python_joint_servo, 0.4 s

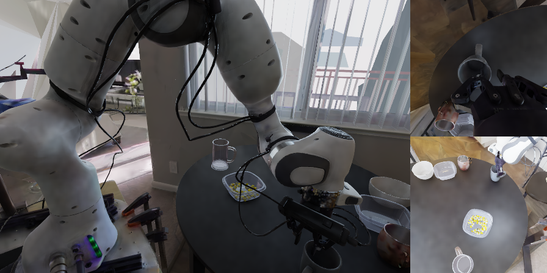R joints -36 37 3 -115 -2 151 -40, 502 -323 101, 0 1 -100, -15 99 1, 42. Camera 21 -518 611, 53 76 -38, 82 -57 1
arm.servo_j([-0.624, 0.650, 0.049, -2.004, -0.034, 2.640, -0.697])
arm.gripper.move(0.042)

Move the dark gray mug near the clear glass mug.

arm.servo_j([-0.616, 0.680, 0.042, -1.992, -0.041, 2.663, -0.690])
arm.gripper.move(0.041)
